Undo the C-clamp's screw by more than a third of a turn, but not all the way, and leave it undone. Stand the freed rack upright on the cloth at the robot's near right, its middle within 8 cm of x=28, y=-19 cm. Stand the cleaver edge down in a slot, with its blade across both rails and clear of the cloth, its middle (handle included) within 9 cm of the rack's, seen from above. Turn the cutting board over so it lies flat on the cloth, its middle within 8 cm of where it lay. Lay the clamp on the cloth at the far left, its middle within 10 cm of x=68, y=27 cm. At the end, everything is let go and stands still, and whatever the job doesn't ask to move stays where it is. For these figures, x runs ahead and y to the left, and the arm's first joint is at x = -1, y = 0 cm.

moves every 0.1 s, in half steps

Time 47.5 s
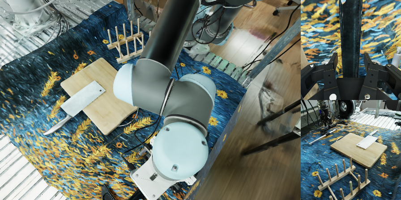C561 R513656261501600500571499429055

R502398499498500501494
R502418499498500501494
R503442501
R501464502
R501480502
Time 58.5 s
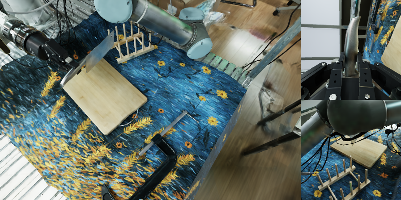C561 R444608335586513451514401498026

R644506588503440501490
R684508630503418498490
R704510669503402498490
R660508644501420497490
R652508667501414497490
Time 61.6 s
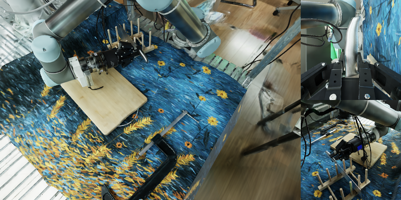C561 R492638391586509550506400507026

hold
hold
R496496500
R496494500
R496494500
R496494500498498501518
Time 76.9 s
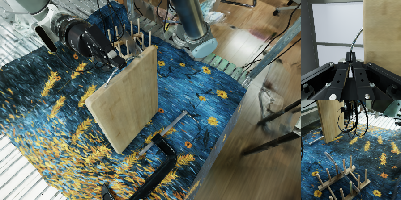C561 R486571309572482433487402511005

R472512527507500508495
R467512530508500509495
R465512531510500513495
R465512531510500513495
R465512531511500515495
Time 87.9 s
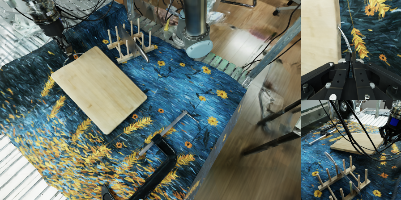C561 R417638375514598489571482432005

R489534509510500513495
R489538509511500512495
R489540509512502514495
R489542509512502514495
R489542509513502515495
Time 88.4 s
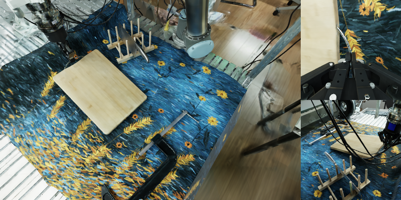C561 R416645376508600495572491431005

R489542509513500515495
R491532508510500513495
R490532506508500509495
R491534505504500507495
R491538505503500505495
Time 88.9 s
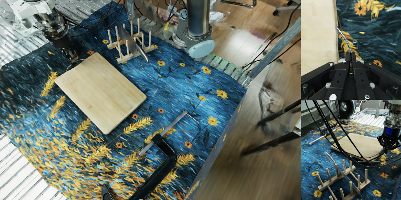C561 R415650377503600499572498431005

R491542505
R493540504
R495536503
R495532503
R497530502
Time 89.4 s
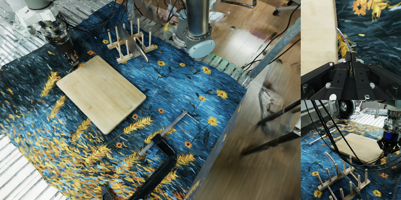C561 R414656377501600500572499431005

R497528502
R498520501501500502514
R498512501501500502506
R498504501501500502506
R498500501501500502506
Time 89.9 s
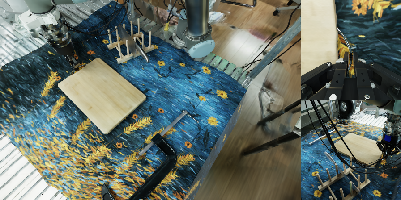C561 R414660378501600501572500431013

R498486501
R498472501
R498450501500500500506
R497430499500500500506
R497402499500500500525
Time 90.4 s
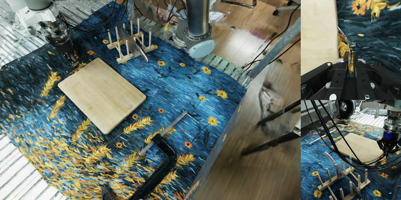C561 R414655378501600501572500431013

R499380498500500500525
R500372500500500500535
R500372500500500500533
R500402500500500500522
R500432500500500500514
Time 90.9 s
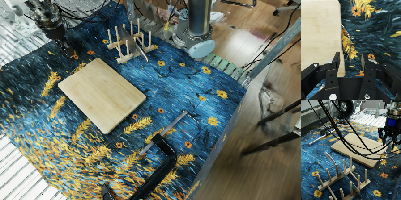C561 R414639378501600501572500431048

R500460500498500501505
R500478500
R500486500
R500490500
R500494500
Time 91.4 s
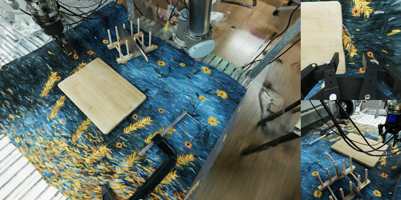C561 R414635378501600500572500431051

hold
hold
hold
hold
hold
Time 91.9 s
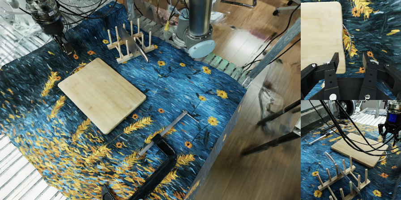C561 R414635378501600500572500431051

hold
hold
hold
hold
hold
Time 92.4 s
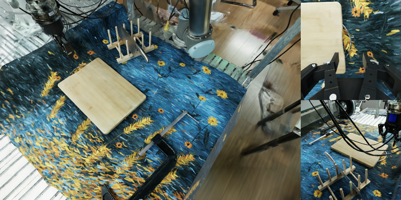C561 R414635378500600500572500431051

hold
hold
hold
hold
hold
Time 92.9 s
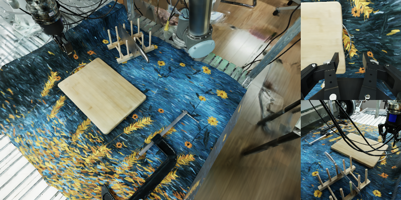C561 R414635378500600500572500431051

done
